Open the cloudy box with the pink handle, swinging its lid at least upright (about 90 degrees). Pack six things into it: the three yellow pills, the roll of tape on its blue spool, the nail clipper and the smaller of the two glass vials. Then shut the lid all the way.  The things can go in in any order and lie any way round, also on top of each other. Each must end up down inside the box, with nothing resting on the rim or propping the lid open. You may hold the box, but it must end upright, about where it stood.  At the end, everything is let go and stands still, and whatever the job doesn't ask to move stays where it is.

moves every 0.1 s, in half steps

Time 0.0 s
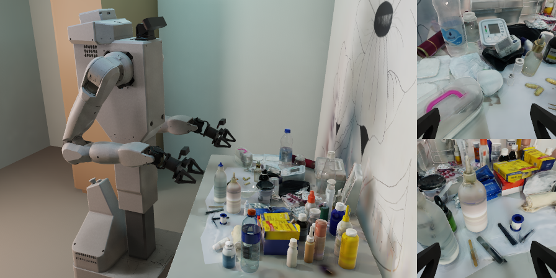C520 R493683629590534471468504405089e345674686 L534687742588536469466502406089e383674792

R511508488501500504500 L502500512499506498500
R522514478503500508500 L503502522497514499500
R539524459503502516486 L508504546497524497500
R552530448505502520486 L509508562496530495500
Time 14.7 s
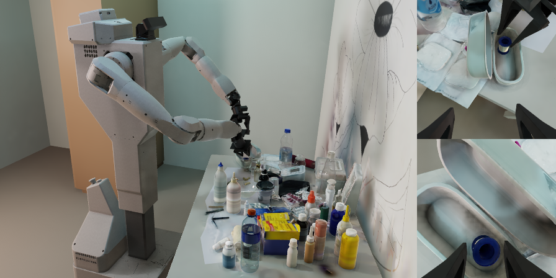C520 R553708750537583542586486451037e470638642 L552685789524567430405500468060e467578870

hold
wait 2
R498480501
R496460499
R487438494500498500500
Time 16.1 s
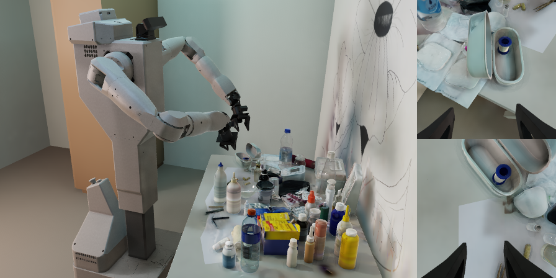C520 R530688723527586543593488465037e460623608 L552685789524567430405500468060e467578870

R447476385496486499500
R445478384496486499500 L496502482500498500495
R445476384496488499500e412470412 L489502463500498500495
R445474384496488499500e399482419 L478504436501498502488
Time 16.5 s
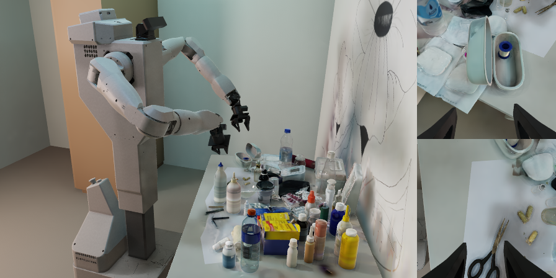C520 R520684701523587543596487475037e447613591 L552684785525568431406501467053e467580870

R435482381497486503500e392480421 L468512420501496504491
R425488376498484505500e386472423 L464514415499496503488
R428488366497484503500e377470428 L467514423497496503492
R452490406496490501500e409488453 L482508449
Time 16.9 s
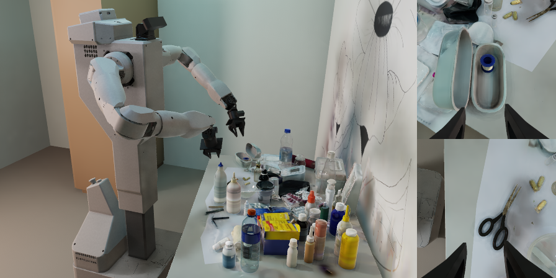C520 R508682681517589543598489485037e430610579 L545687770525569432407499464038e461596871

R454490399496488501500e407488458 L490500446498498501493
R450492393497484503500 L490500436502496499493
R449498372495482504495 L492498416499496498490
R458500356493482505495e398480470 L483506404496496501494
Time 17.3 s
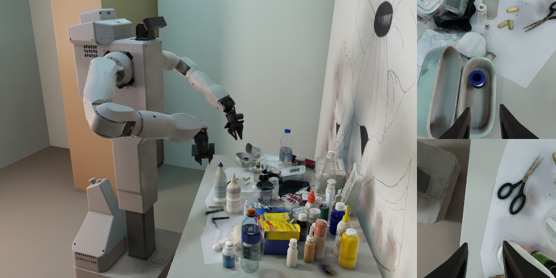C520 R498682660508590542600492499033e412605571 L543689758527571435407500462027e458612867

R481496354494480502500e414494479 L490512406498496501492
R487508348494476502500e430494486 L499504405499496498495
R484532347492476507500 L505506401499494498500
R497534351492474507500 L509510397497494499500e508608427
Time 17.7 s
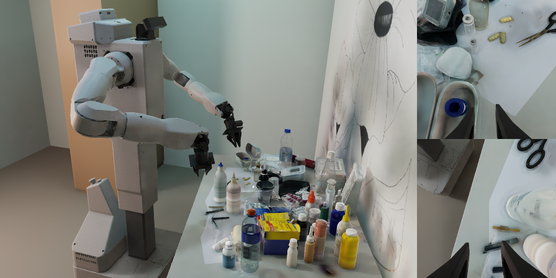C520 R495683630498592539598494518032e401604568 L541692741529572437409501459021e458632858

R518528358491472505500 L510518395498494501500e513606417
R526524362492472503500e515514505 L511524392501494502500e520598411
R538540389494478502500e532528512 L516530388501494502500e526590404
R539562418496484501500 L520526387500494500500
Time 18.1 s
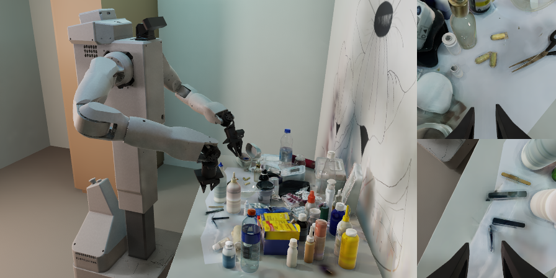C520 R502688603492594533594496535032e404606570 L542699723530574440411500455021e460649842

R532590457498486505500 L523530397500494500500
R537592479498490505500 L520538406500494500500
R540568492499494503500 L516542437
R532550500 L512542462e520514466
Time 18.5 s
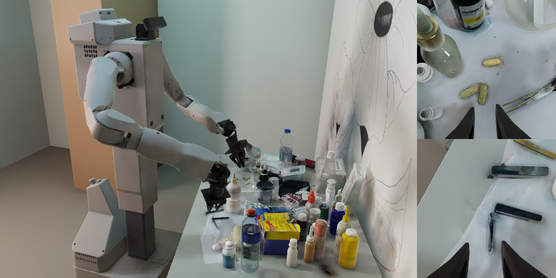C520 R507705598486594531591500540032e414612574 L544707706532574440412500453021e463660827

R523530498 L511532483e521498486
R513520495500498500500 L518518498502496499500
R506510498 L519502500
R503504501e499512504 L508500497
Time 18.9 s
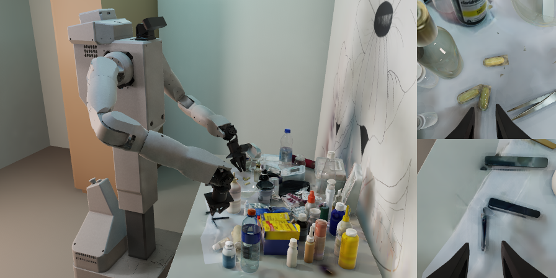C520 R510708597486594531591500541032e417615576 L546711706532575442413500452021e465660826

Re499510503
R498504505
R497504503
hold
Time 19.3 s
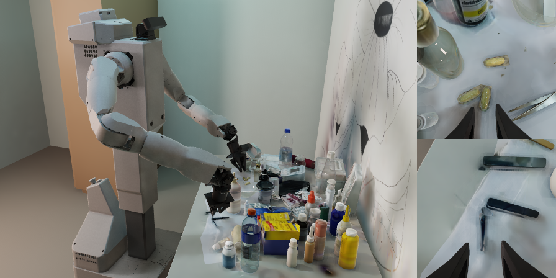C520 R510708597487594531591499541032e417616576 L546711706533574442413500451021e465660826

hold
hold
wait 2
R497508499 L501500497
R496518499500504500500 L502500495
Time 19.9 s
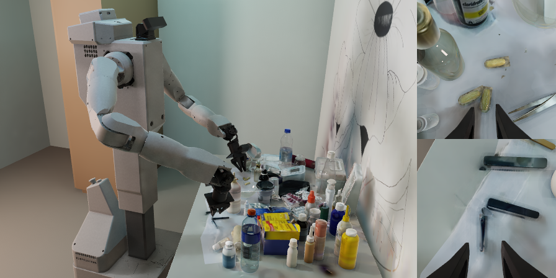C520 R510709597487594531591499541032e417616576 L547711706533574442413500451021e466660825

R494530500 L506500492500500500504
R491540499500506500500 L504502488e518494496
R494540500 L505508485500500500508e521492495
R494536502 L509508488500500500506
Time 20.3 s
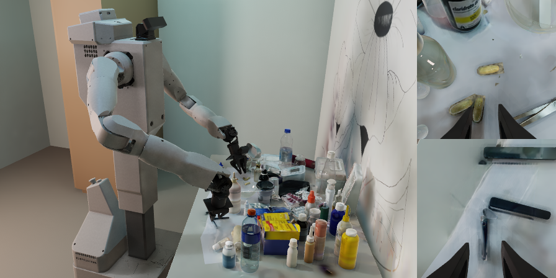C520 R509715596488594531592499538032e417618577 L546713702532574441412499452027e468660824

R499528503 L513510495502500499506
R501522504 L509516497
R499516503 L503518497
R498512501 L496518495
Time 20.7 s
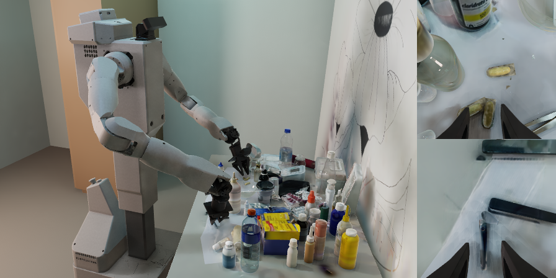C520 R510719597488594531592499538032e419620578 L549715703533575442413500451031e469660822

R498508501 L495514498
R500504500 L498512501e508492506
L498508501e508490506
hold
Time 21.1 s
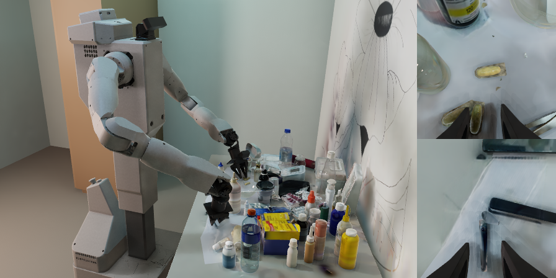C520 R510719597488594531592499538032e419620578 L547718700531575441412499452031e470660822

L507496508
L506498506
hold
hold
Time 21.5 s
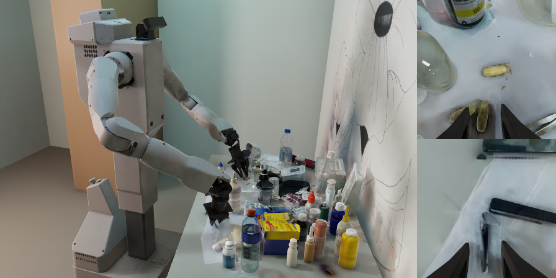C520 R509719597488594531592499538032e419620578 L548717701532575441412500452031e470660822

hold
L503502501
L505504502
L503510503
L500514500
L497516499
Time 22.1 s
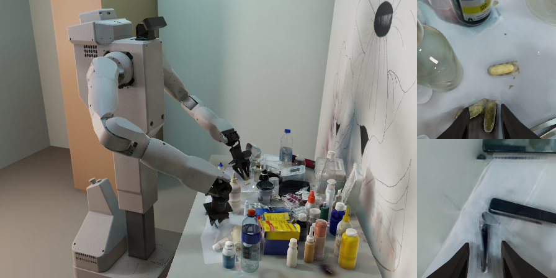C520 R509719597488594531592499538032e419620578 L549718702533574442413501451031e470660822

L495516498
L496514499
L494514502e508492504
L494512502e508492506
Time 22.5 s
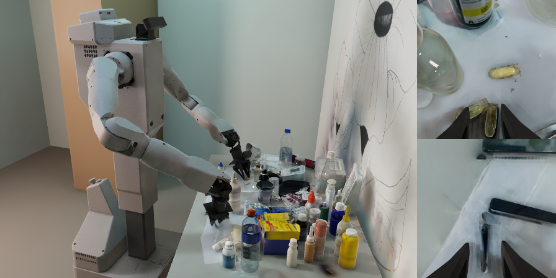C520 R509719597488594531592499538032e419620578 L550719701534573441413501452031e471659822

L492512503
L493510505
L493510505
L493510505
L495510504
L495508504
L495508504
R500504500 L495508504
R500506500 L495508504
R498508501 L497506503
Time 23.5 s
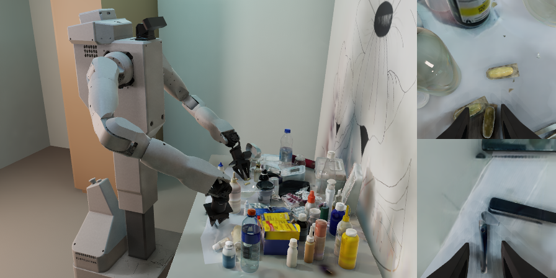C520 R510720597488594532593499538032e419620578 L550719701533574441412501452031e472659822

R498508501 L498504501
R500510500 L498504501
R500500500 L498504501
L498504501
